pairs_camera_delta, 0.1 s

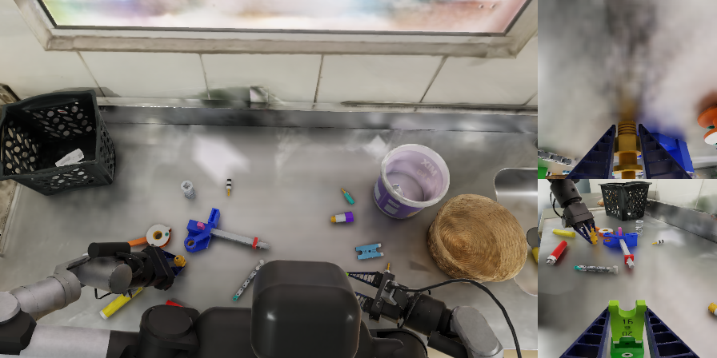R 195 259 1044, -88 -31 37, 44 -82 36, 36. L -254 240 1167, 39 13 91, -52 -78 34, 27. Camera 1181, 1 -40 -92

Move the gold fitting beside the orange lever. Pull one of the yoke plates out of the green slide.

R: position x=-1 y=-3 z=-1 rotation rx=+1.4 ry=-0.1 rz=-0.5 grip=-36 | L: position x=+0 y=-1 z=-2 rotation rx=+0.0 ry=-0.1 rz=+0.0 grip=-27
